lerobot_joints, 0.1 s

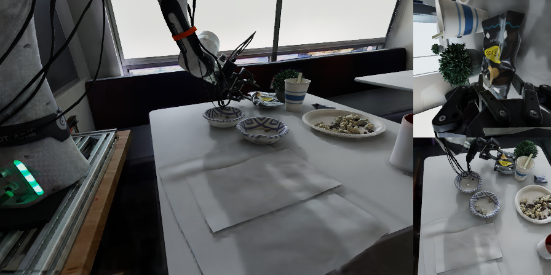R joints 51 48 -11 -99 -102 141 56, 624 409 49, 86 -12 -49, -48 8 -87, 59. Camera 277 -408 287, 14 88 -46, 98 -18 -6
{"j1.pos": 51.5, "j2.pos": 48.3, "j3.pos": -10.7, "j4.pos": -98.6, "j5.pos": -101.8, "j6.pos": 140.9, "j7.pos": 56.1, "grip.pos": 67}

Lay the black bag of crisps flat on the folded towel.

{"j1.pos": 49.2, "j2.pos": 48.7, "j3.pos": -10.1, "j4.pos": -96.0, "j5.pos": -99.7, "j6.pos": 144.5, "j7.pos": 50.5, "grip.pos": 68}
